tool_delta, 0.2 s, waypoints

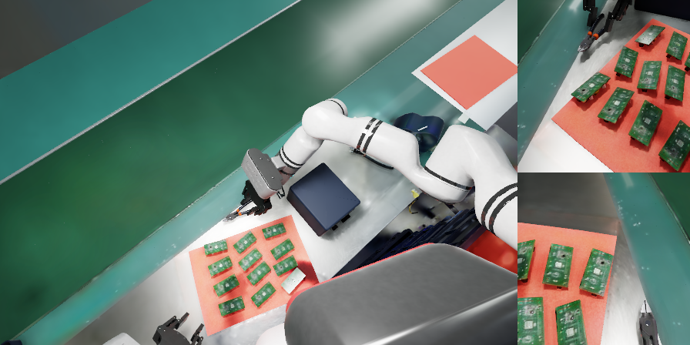R -25 700 200, -46 85 -27, -50 0 86, 28. L -140 651 -68, 32 81 50, 84 0 -54, 34. Camera 734, 0 92 38, 100 0 0

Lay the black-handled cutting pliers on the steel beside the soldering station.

R514502476500500499472 L500500500500500500499
